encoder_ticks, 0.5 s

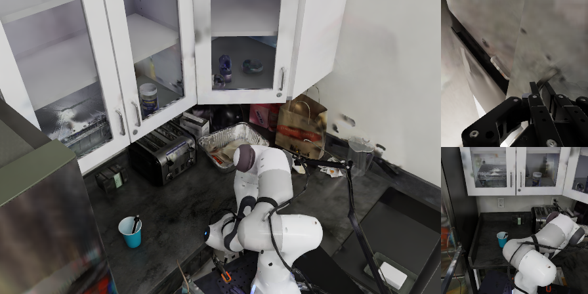R joints -32 77 16 -115 -92 110 -119, 242 -198 -124, -41 -70 -59, 33 -72 61, 13. Camera -559 563 1519, 63 -40 -66, -53 -85 0
1686,2925,2225,744,1002,3302,690,13

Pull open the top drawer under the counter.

1682,2933,2283,692,1037,3323,676,0
